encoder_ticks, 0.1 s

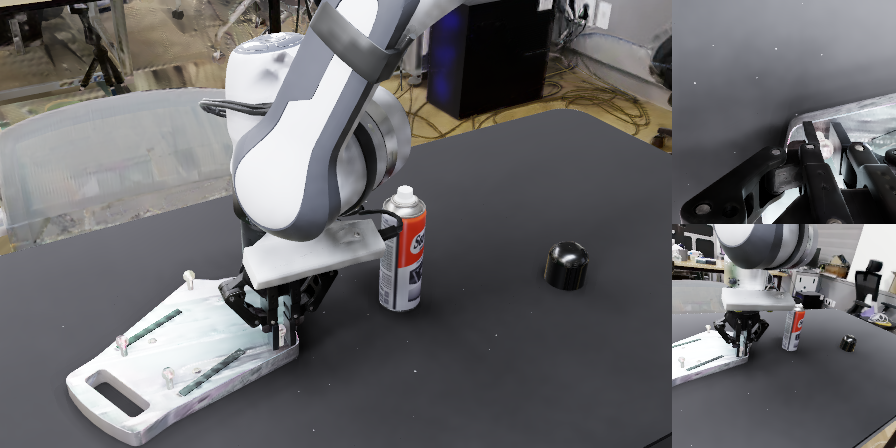R joints 9 30 12 -129 -13 157 31, 493 205 38, 0 1 -100, 1 100 1, 16. Camera -139 426 611, 77 -35 -54, -42 -91 0
2146,2384,2187,582,1905,3830,2402,16

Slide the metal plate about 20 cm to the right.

2161,2390,2180,590,1898,3830,2412,55
